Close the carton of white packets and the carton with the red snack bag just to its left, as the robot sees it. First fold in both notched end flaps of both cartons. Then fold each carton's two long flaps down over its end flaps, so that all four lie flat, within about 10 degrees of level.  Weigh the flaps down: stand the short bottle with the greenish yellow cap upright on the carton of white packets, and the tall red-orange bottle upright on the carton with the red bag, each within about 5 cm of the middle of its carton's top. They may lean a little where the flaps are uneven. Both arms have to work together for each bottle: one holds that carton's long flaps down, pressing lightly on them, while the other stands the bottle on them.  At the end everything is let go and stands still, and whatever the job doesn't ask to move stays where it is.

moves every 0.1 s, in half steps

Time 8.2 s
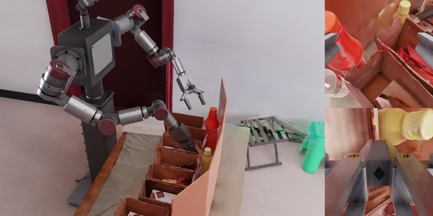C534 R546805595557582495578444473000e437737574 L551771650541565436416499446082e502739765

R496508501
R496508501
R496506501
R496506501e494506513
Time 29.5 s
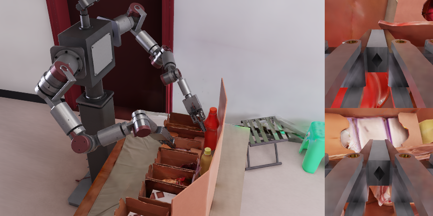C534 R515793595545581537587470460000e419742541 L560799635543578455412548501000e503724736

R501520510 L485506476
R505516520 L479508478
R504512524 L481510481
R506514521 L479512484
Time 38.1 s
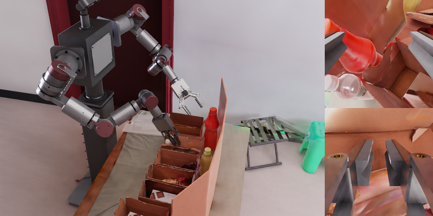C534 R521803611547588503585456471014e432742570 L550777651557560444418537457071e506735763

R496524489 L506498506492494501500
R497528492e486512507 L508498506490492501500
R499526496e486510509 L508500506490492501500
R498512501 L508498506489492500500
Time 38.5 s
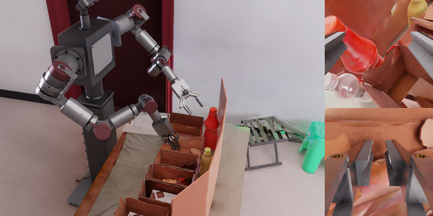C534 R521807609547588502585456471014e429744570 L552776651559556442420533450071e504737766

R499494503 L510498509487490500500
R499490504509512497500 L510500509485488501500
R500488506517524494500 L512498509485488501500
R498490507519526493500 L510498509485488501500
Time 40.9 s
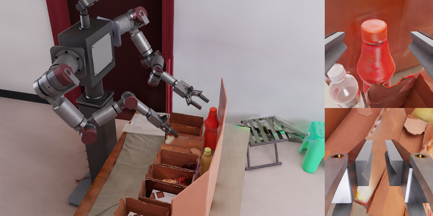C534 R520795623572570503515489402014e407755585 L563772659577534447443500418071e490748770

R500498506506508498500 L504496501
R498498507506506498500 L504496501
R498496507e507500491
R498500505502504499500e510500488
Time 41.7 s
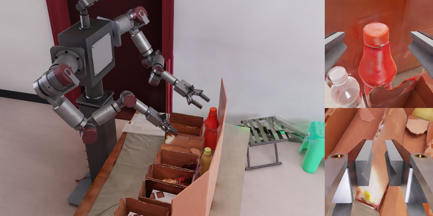C534 R520794625574567502507495400014e407755586 L564770659577534447443500418071e491747770

R499498503504506499500e509498495 L503498501
R499498504e511498490
R503498501501504497500 L503498501
R501498504504506499500 L503498501
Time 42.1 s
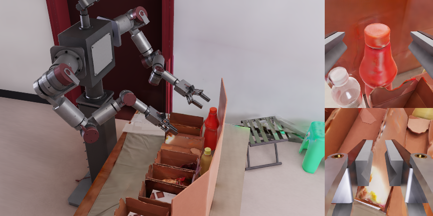C534 R520793626575567501503497400014e407755586 L564770659577534447443500418071e491747770

R498498507504504499500 L503496501
R498498507504504499500e507498495 L503496501
Re511498490
hold
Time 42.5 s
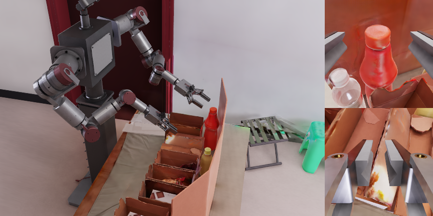C534 R519793628575566501501500400014e408755586 L565770659577534447443500418071e492747770

hold
hold
hold
R501508510e504498501
R504530528e515496499
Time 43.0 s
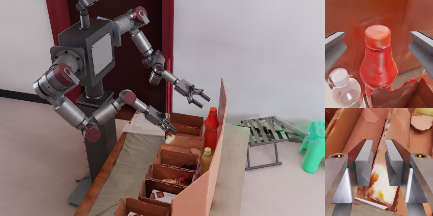C534 R519795629575567500500500400014e409754585 L565770659577534447443500418071e492747770

R507554544502498499500e527492497
R512566538e532490495
R513562523498500501500e533488497
R512540509e525490499
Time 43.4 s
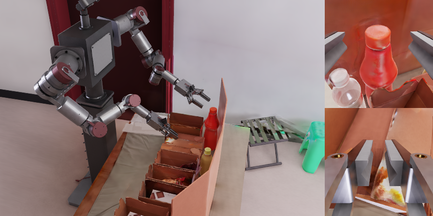C534 R521806635575566501500501400014e414753584 L565770659577534447443500418071e492747770

R508510504e513494500
R502528512e512494504
R504506505
R499518504
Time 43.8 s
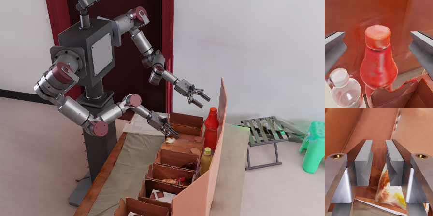C534 R522807635575566501500501400015e415752584 L565770659577534447443500418071e492747770

R499508503
R495516504
R497506503
hold
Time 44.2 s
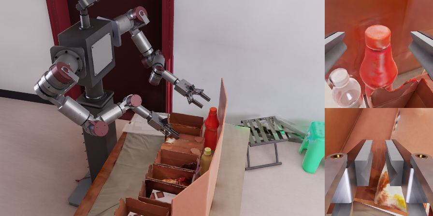C534 R522808635575566501500501400015e415752584 L565770659577534447443500418071e492747770

hold
L505506490e506496492
L515522471e522484479
L531536457500502500500e539470467
L554534460e547462464
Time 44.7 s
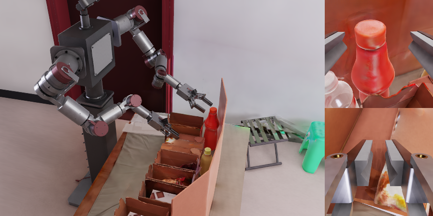C534 R522808635575566501500501400015e415752584 L569775654577535446443499418071e496743766

L565522475e542462468
L551508488501498497500e530472477
L524498496e512486487
L505496496
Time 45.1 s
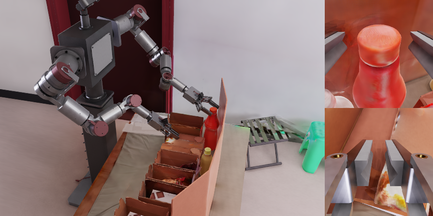C534 R522808635575566501500500400015e415752584 L577777651578534447444500417071e502738762

hold
hold
hold
L499500498500500500460
R500502500 L500500500500500500460
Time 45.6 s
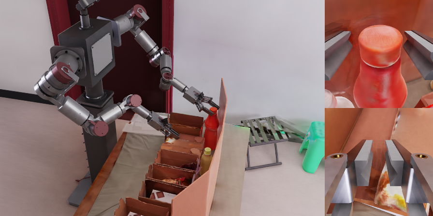C534 R522808635575566501500500400015e415752584 L578777651578534447444500417051e502738762

L500500500500500500460
L500500500500500500460
L500500500500500500460
L500500500500500500460
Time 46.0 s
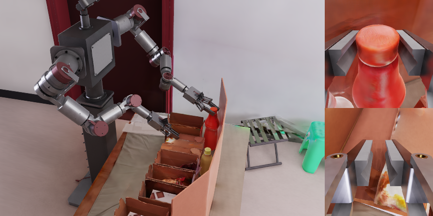C534 R522808635575566501500500400015e415752584 L578777651578534447444500417042e502738762

L499490498
L501478497499500498490
L499458485
L496438476
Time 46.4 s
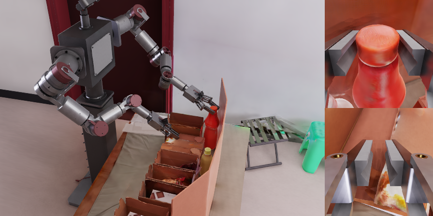C534 R522808635575566501500500400015e415752584 L577773650578535448444501417042e503737761

L494424472
L492420471
L494410479
L498400488
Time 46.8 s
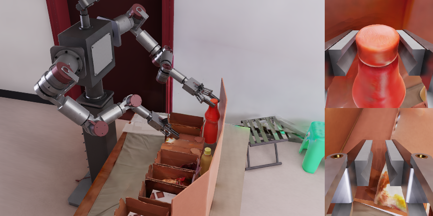C534 R522808635575566501500500400015e415752584 L576757646578535447444501417042e506732756

L500398494
L501396496
L501396496
L501394496
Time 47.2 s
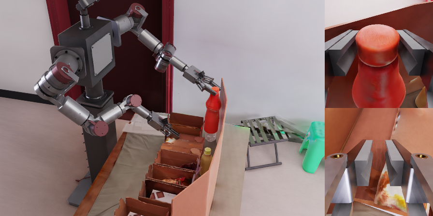C534 R522808635575566501500500400015e415752584 L576740646578535448444501417042e511726753

L501394496
L498394494
L501434496
L501474496
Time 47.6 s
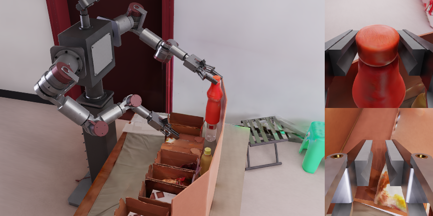C534 R522808635575566501500500400015e415752584 L576722645578535448444500417042e514718749

L499496498
L499496498
L500496500
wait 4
L484506485500510500490e501504508
L438524452505534502490e502514523
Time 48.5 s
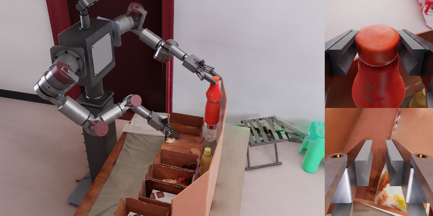C534 R522808635575566501500500400015e415752584 L572723641574535442438502422042e514719750

L385532427506558506490e501522538
L350520424502570506490e502524546
L350498443495564504490e502522546
L398490471492540501490e501514532
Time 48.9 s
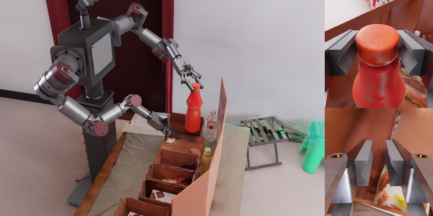C534 R522808635575566501500500400015e415752584 L544725627541536416410500456042e515723758

L459496491496516501490e499506515
L494502500
hold
hold
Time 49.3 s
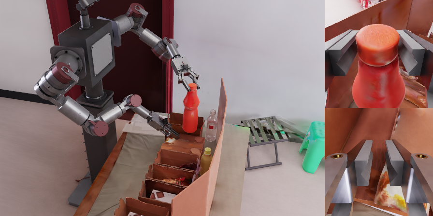C534 R522808635575566501500500400015e415752584 L541725627537536414408500460042e514725760

hold
L504532499e488520508
L504596499e464556524
L497616503e457562528
L492570503e476534517
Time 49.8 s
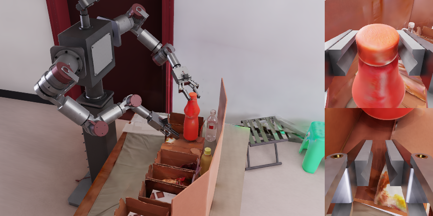C534 R522808635575566501500500400015e415752584 L542739627538535415409500460042e509731763

L494520502
hold
hold
hold
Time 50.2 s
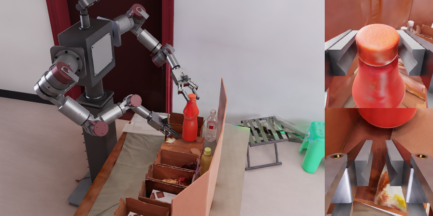C534 R522808635575566501500500400015e415752584 L541741627538536414408500460042e508733764

hold
L499510498e494506500
L502528499e487514505
L500532500e486516507
L498520501e492508503
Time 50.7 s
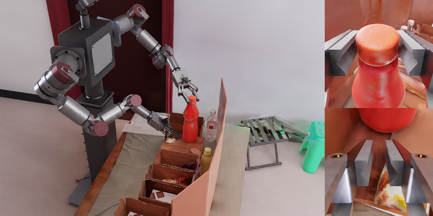C534 R522808635575566501500500400015e415752584 L541744627538534414408500460042e507734764

L498510501
hold
hold
hold
L500502500500500500524
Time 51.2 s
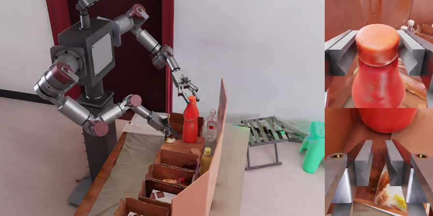C534 R522808635575566501500500400015e415752584 L541744627538534414408500460043e507735764

L500502500500500500524
L500500500500500500521
L501500502500500500505
hold
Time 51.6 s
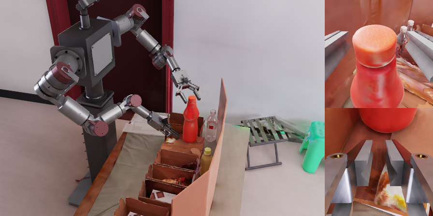C534 R522808635575566501500500400015e415752584 L541744627537534414408500460065e507734765

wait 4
L497476510
L495454521
L492444526
L489444527
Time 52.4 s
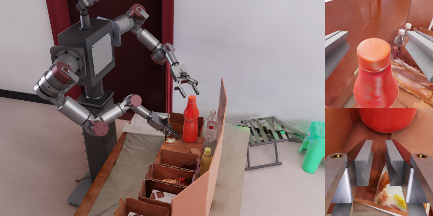C534 R522808635575566501500500400015e415752584 L539736631537534414408500460065e509732766

L493466515
L499488504
hold
hold
hold
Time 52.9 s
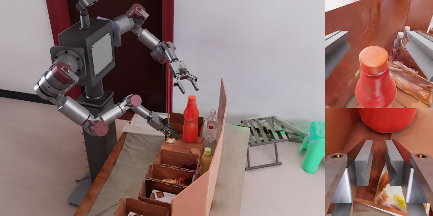C534 R522808635575566501500500400015e415752584 L538732632537534413408500460065e511731766

R488482496498498501540 L480486505508498504463
R478462491498496501540 L457472509514496510463
R479454476501496502530 L437454497515496512474
R481452460501496504512 L431452491516496509493
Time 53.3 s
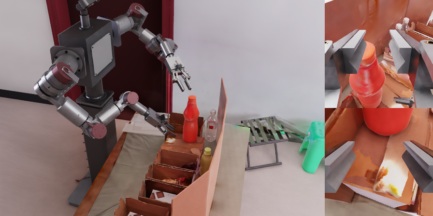C534 R518802635574567503504500400054e414753582 L532729634538544419410497457028e513725758

R484450448 L426448482516498509500
R486450443501498502500 L426448478514498510500
R491450439499496503500 L433448473514498510500
R494450436501496502500 L440450468516498509500
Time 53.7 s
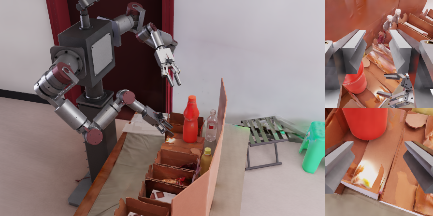C534 R514790623572569506508500400056e414753571 L517719629535558427412495454028e513710737

R499470462 L463466479508500506500
R503492484 L484482491
R501500496
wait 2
R510502499e506498500
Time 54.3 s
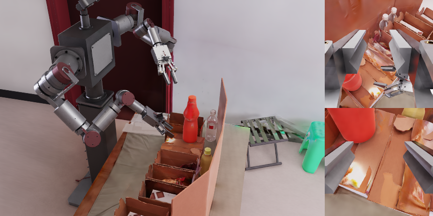C534 R515788618572569505507500400057e415752567 L513716627534560428411495454028e511704731

R535512490496498501500e518490496
R563518475494496502500e535482490
R588518462497496503500e545474484
R606514447e553466481
